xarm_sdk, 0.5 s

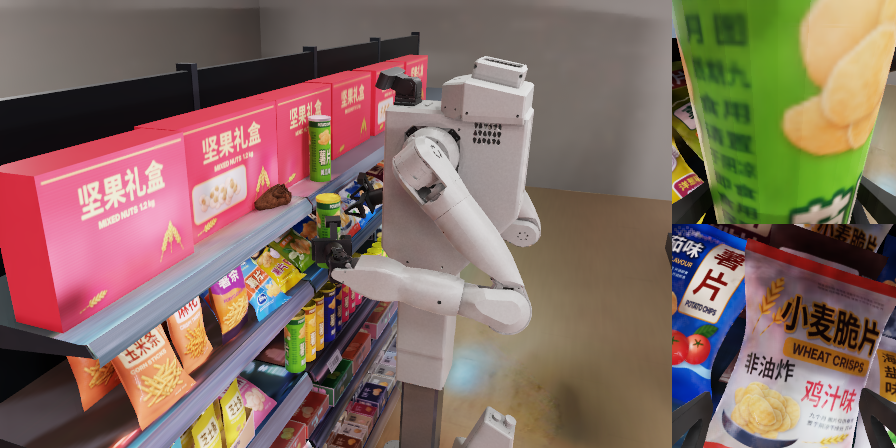R 364 -243 467, 93 2 -36, 13 -95 28, 89. L 274 175 493, 52 -86 -1, -85 -52 2, 69. Camera -360 1677 1139, 35 -87 -34, -93 -38 0
right.set_servo_cartesian([363.8, -243.4, 466.7, 142.1, -62.5, 42.7])
right.set_gripper_position(843)
left.set_servo_cartesian([273.9, 175.3, 493.0, 126.0, -88.8, -4.7])
left.set_gripper_position(650)

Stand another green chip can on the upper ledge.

left.set_servo_cartesian([276.3, 153.0, 624.3, 94.4, -89.5, 23.4])
left.set_gripper_position(592)
